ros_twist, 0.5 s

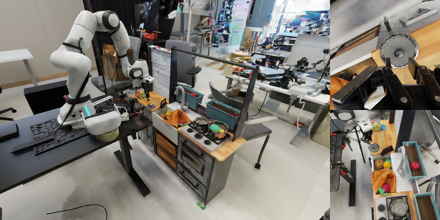R 527 105 204, 9 -5 -99, 40 91 -1, 36. Camera -124 -1055 890, 50 69 -52, 81 -59 0

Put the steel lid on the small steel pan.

twist: {linear: {x: -0.002, y: 0.007, z: -0.007}, angular: {x: 0.00, y: 0.00, z: 0.00}}
gripper: {position: 0.036}
